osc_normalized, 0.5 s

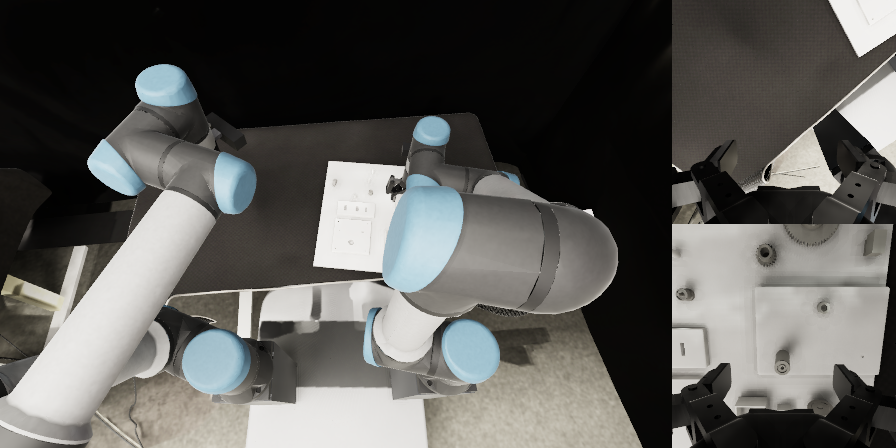R 435 -213 90, 1 0 -100, -15 -99 0, 85. L 331 257 312, -2 3 -100, -67 -74 -1, 85. Camera -96 3 949, 47 0 -88, -4 -100 -2

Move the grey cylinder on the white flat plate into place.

[-0.006, 0.000, -0.006, 0.000, 0.000, 0.000, -1.00, 0.000, 0.000, 0.000, 0.000, 0.000, 0.000, -1.00]
